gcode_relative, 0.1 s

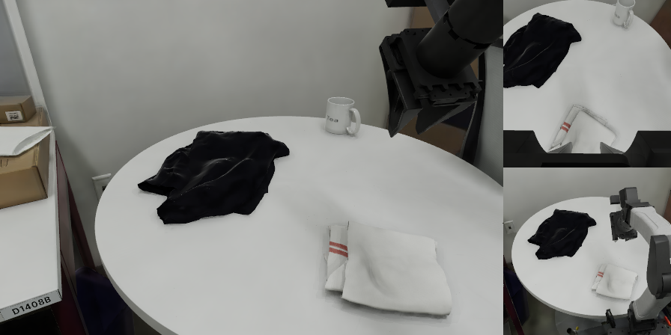R 325 3 237, 65 0 -76, 1 -100 1, 40. Camera -54 298 406, 86 -17 -47, -20 -98 0

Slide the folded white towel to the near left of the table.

G91 G1 X-2.0 Y1.0 Z-11.5 A0.3 B0.8 C0.2 S40.3
